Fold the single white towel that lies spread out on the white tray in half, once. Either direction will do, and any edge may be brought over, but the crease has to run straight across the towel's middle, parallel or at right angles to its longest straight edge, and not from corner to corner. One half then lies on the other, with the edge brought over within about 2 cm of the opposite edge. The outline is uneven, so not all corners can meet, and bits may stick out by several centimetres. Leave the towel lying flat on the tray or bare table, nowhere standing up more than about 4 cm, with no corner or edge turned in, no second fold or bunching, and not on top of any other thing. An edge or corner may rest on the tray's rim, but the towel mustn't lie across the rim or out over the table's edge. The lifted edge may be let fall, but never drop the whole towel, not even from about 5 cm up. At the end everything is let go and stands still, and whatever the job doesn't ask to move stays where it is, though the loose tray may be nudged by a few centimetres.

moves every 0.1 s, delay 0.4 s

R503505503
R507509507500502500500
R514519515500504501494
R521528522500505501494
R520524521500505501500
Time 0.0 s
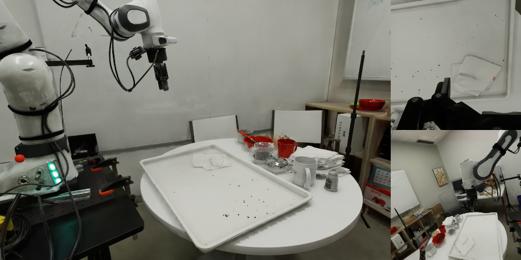C516 R468524475511599502465502594088e372419404

R524527524499505501494
R528528526499506501494
R532531528499507501500
R527524523499506501500
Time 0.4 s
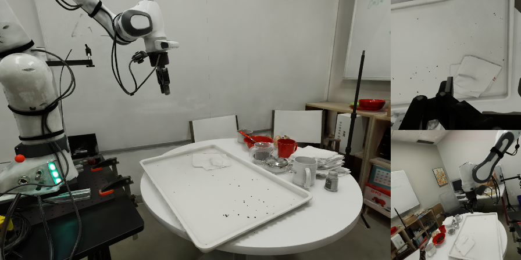C516 R469528478510599503467501595082e376419407

R527527524499506501493
R529528525499506500493
R531531528499506500500
R526525524500505500500
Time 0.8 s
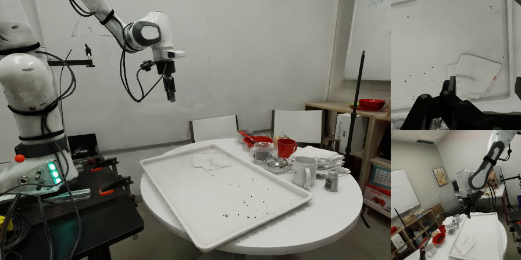C516 R474537484508600502472500596076e387419414

R526528525500505501493
R528529526500506501493
R530532528500507500495
R526526524500505500500
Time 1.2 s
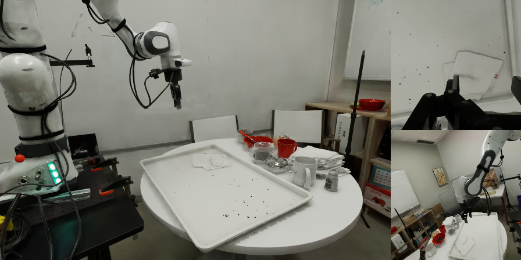C516 R481546490506600501477500597069e400422421

R526529525500505500492
R526531526499506500492
R529534529499507500495
R524527524500505500500
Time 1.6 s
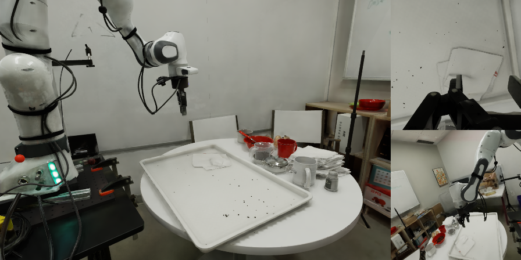C516 R486553495505600501482500598062e408425426

R526530524500505500491
R528532524500505500491
R530535526499506499494
R525528522499505499500
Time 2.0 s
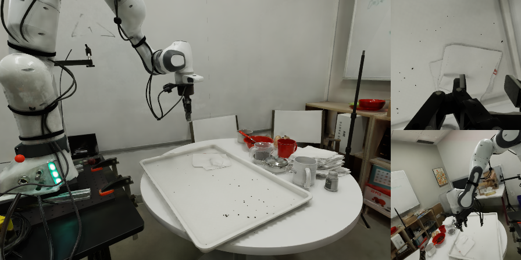C516 R491563502503600501487500599054e419432433

R525531523499505499490
R526533524499505499490
R529537525499506499494
R525530521499505499500
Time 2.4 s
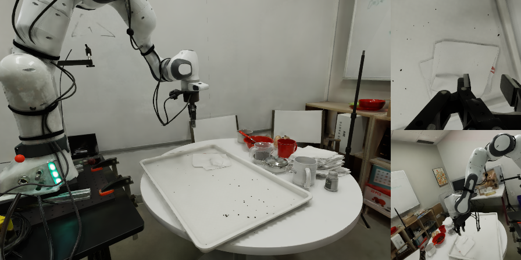C516 R496571506501600501491499600044e426438437

R525533521499505499500
R525535521499505499500
R525535521499505499500
R523536520499504499500
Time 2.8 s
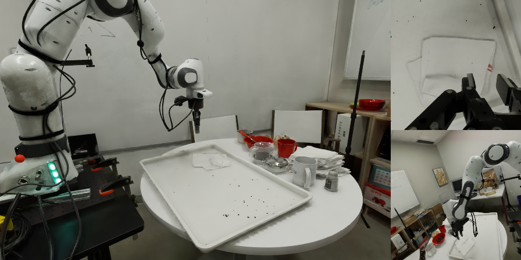C516 R500580512500600501495499600035e432447443

R521534517499504499500
R519530515499504499500
R516522512499503499500
R514517510499503499500
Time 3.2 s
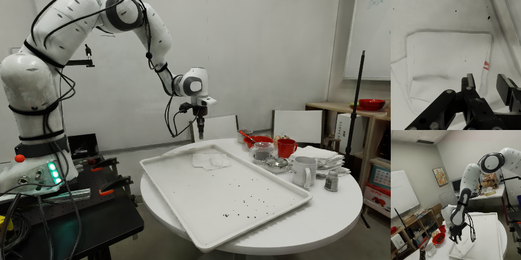C516 R505590517499600501499499600035e437456447

R512514508
R510512507
R509511506
R508510505
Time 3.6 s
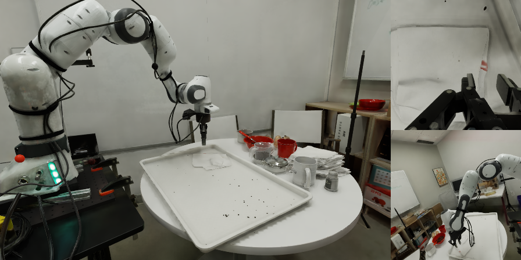C516 R508599520499600501501499600035e441464451

R507509504
R507509504
R507508504
R507505503
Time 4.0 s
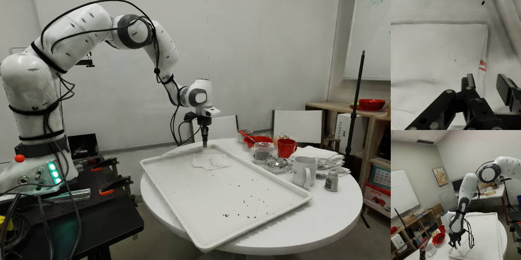C516 R509603521499600501502499600035e442468452

R507503503
R506501503
R506500503
R506500503
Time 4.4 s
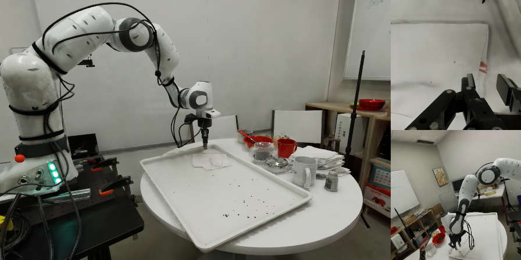C516 R510605521498600501502499600035e443471453

R506500503
R505500502
R503500501
hold
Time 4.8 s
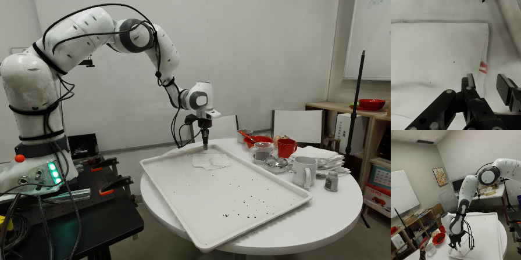C516 R510606521499600501502499600035e443471453

hold
hold
R499499498
hold
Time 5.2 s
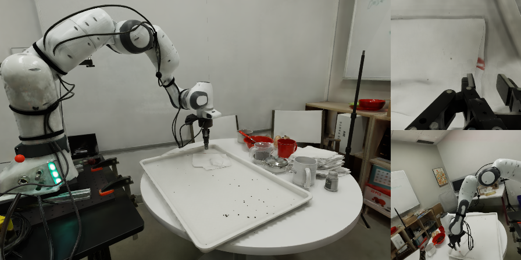C516 R511606522500600501503499600035e442472454

hold
hold
R499502499
R500505499
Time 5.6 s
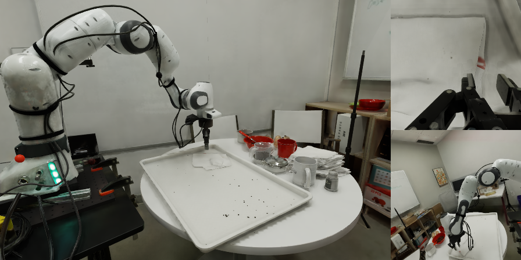C516 R511606522500600500503500600035e442472454

R500511498
R501515498500499500500
R501514499
R502514500
R503512502
R504511502
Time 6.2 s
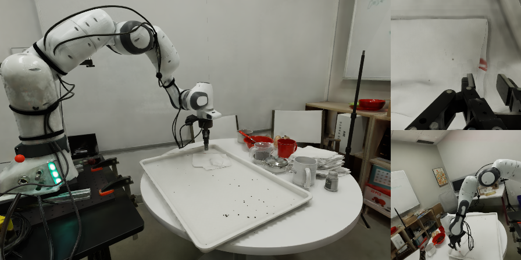C516 R511607522500600499503501600035e443473454

R504511503
R504511503
R504510503
R504509503
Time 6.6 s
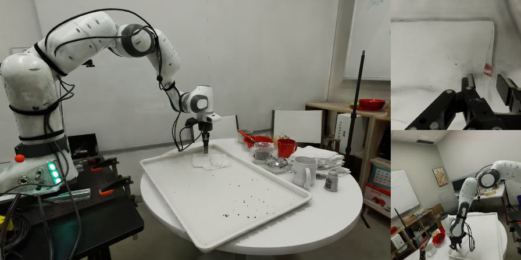C516 R510610521499600498503502600035e443475454

R504506504502499498464
R504506504502499498464
R504506504502499498468
R502506505502499499478
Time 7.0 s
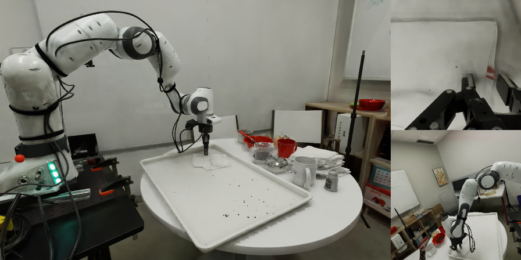C516 R510613520498600498503502600035e444477455

R500508504502499499488
R501507503502499499491
R501507503502499499491
R501506503502499499491
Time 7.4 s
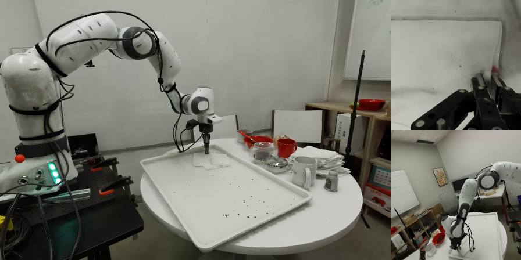C516 R511612521499600498503502600009e444477455

R501506503
R501506503
R501506503
R501506503
R501506503
R501506503
R501506503
R501506503
R501506503
R501506503
R501506503
R501506503
R501499503
R501491503
R501481501504499499491
R500471498506499499491
R498461489511499500491
R494454479514499501491
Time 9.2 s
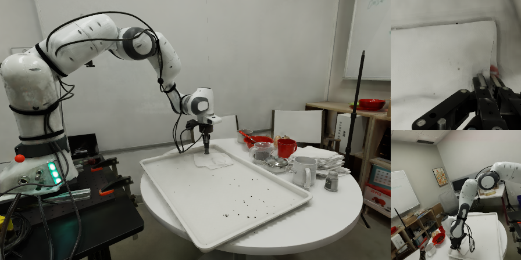C516 R511613521499600498503502600009e444477455

R490452469518499502491
R486452461520498502491
R482457456522498501491
R480461453523498500491
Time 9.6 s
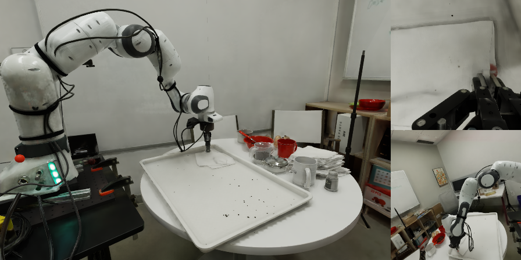C516 R514609522502600504503496600009e444474452

R479470450523498499491
R479477449522497499491
R480487449520497499491
R482494452519498498491
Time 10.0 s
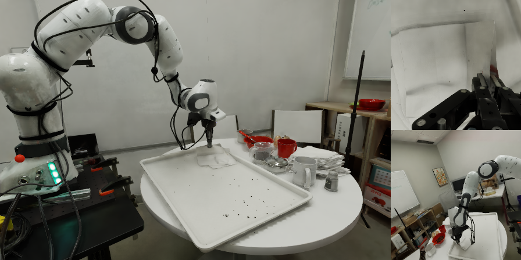C516 R515599513501597524504476597009e448464437

R485503458517498498491
R486510463515499498491
R488515467510499498491
R490517471507498498491
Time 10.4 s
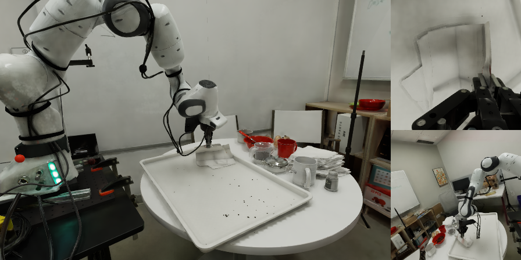C516 R513595498500590544504456590009e453460413

R492510483504498498491
R493508487503498497491
R494507490502498497491
R494507489501497497491
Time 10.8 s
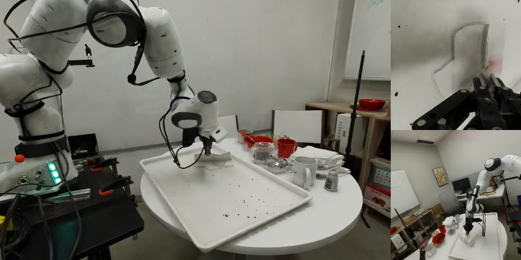C516 R511599484500584555505445584009e455466393

R494505490501497497491
R495506489501498497491
R496506490500498497491
R496506490500498497491
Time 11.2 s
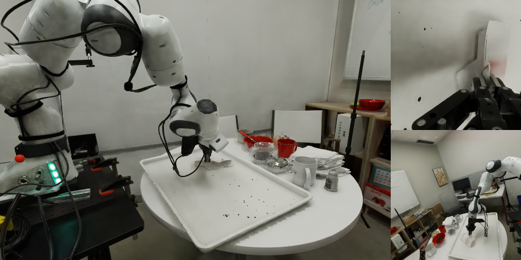C516 R510604479500582557505443582009e456470388

R497505491500498497491
R497503492500497497491
R498504492500497497491
R499504491500498497491
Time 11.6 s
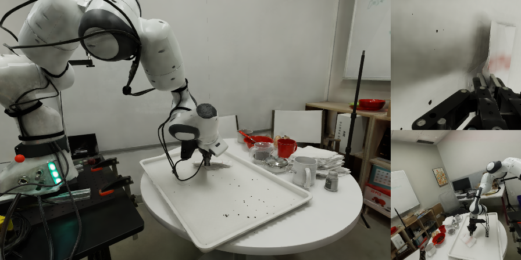C516 R510607476500582557505443582009e456473385

R499503492500498497491
R499501494500498497491
R500499496500498497491
R500498497500498497491
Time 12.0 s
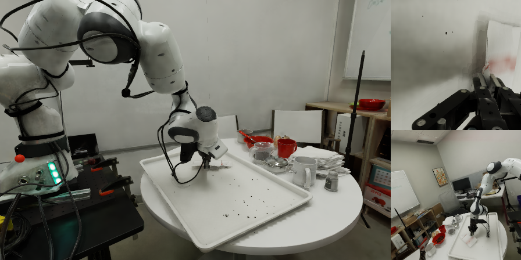C516 R509609475500582557505443582009e456474384

R500497497500498497491
R499497497500498498491
R498498498
R498498499
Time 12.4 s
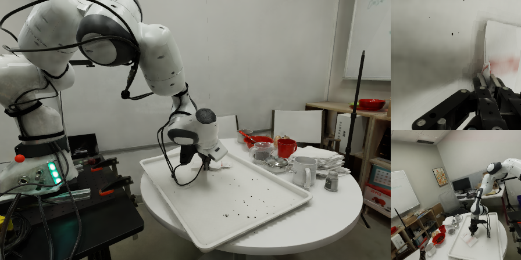C516 R509610474500582558505442582009e456475383

R497498500
R497498500
R497498501
R498497501
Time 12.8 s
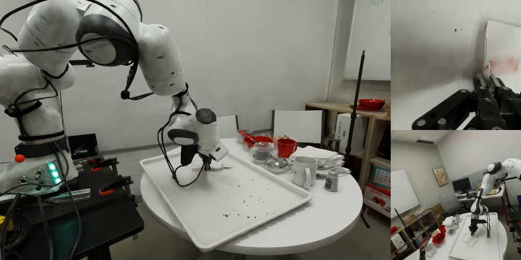C516 R510610473501582558502442582009e456475383

R499497501
R500498500
hold
hold
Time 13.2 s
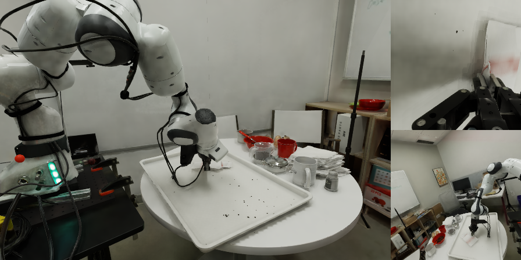C516 R509610473501582558502442582009e456475383

R500499499499500500521
R500499499499500500521
R500499499499500500520
R500499499499500500511
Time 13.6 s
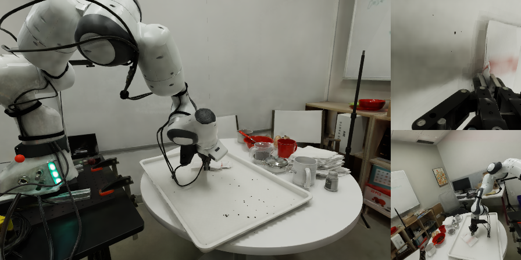C516 R509610474501582558502442582009e456475382

hold
hold
hold
hold
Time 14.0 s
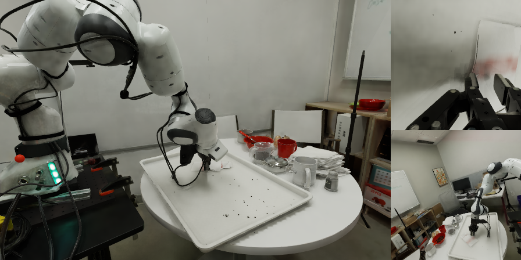C516 R509610474501582558502442582029e456475382

hold
hold
hold
hold
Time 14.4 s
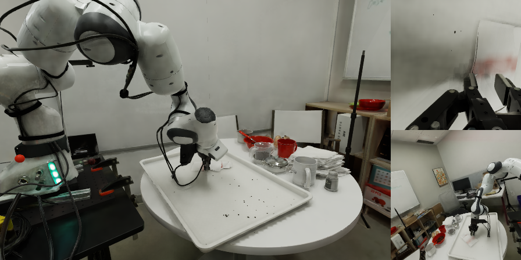C516 R509609473501582558501442582030e456474383

R500495498
R501489496498501500500
R501478494493501500505
R500468493488501501505
R500462494482500501525
R499459495477500502520
R500458497473500502540
